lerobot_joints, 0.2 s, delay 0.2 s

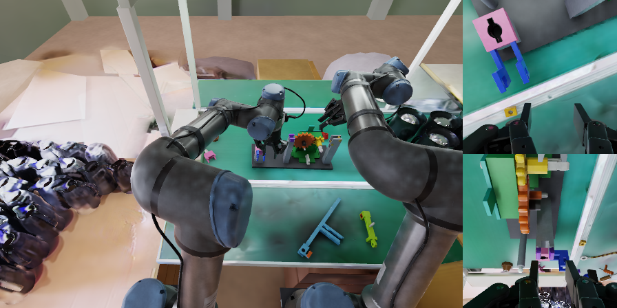R joints -102 -119 -68 -91 125 74, 647 -356 264, 0 58 -81, -100 -1 0, 29. L joints -111 -114 -85 -70 86 1, 547 -139 171, -1 -8 -100, -39 -92 7, 44. Camera -85 -1 914, 65 2 -76, 3 -100 -1
{"right_j1.pos": -102.3, "right_j2.pos": -118.8, "right_j3.pos": -68.4, "right_j4.pos": -91.5, "right_j5.pos": 124.7, "right_j6.pos": 73.6, "right_grip.pos": 33, "left_j1.pos": -111.0, "left_j2.pos": -113.7, "left_j3.pos": -85.2, "left_j4.pos": -70.0, "left_j5.pos": 85.9, "left_j6.pos": 0.7, "left_grip.pos": 50}

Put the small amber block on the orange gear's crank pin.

{"right_j1.pos": -102.3, "right_j2.pos": -118.8, "right_j3.pos": -68.4, "right_j4.pos": -91.5, "right_j5.pos": 124.7, "right_j6.pos": 73.6, "right_grip.pos": 33, "left_j1.pos": -114.4, "left_j2.pos": -111.8, "left_j3.pos": -93.0, "left_j4.pos": -67.5, "left_j5.pos": 94.2, "left_j6.pos": 17.0, "left_grip.pos": 50}
